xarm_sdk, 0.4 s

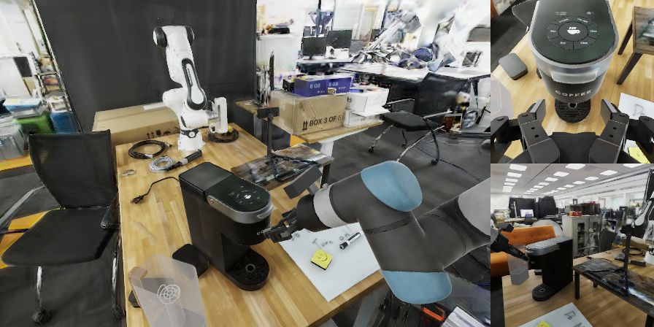R 442 96 273, 69 10 -71, 15 -99 0, 68. Camera 156 415 682, 68 -54 -49, -63 -77 -3
arm.set_servo_cartesian([441.6, 96.2, 273.0, 179.9, -44.6, 8.5])
arm.set_gripper_position(680)

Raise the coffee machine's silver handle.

arm.set_servo_cartesian([452.8, 97.9, 279.5, 179.9, -45.0, 8.4])
arm.set_gripper_position(14)
